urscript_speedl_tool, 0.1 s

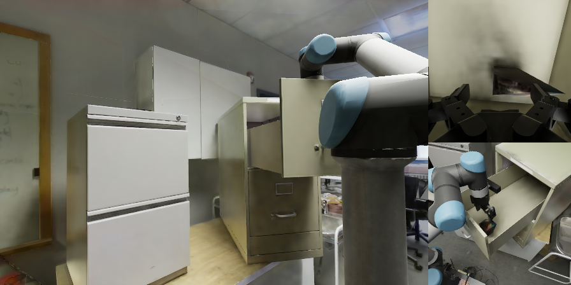R 374 -51 757, 6 100 2, 96 -6 27, 85. Camera 539, 0 -3 100, 100 2 0

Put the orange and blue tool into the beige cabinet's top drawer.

speedl(in_tool([0.132, -0.167, -0.204, -0.52, 0.50, -0.82]), a=5)
rq_move(0)
